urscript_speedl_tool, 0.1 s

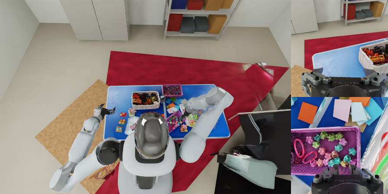R 375 1376 471, -10 98 -14, 81 16 56, 26. L -279 1190 535, 24 59 77, 95 1 -30, 101. Camera 1432, 2 89 46, 100 -2 0

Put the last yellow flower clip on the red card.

speedl(in_tool([-0.004, 0.009, 0.022, 0.00, 0.00, 0.00]), a=5) # right
rq_move(187) # right
speedl(in_tool([0.000, 0.000, 0.000, 0.00, 0.00, 0.00]), a=5) # left
rq_move(0) # left
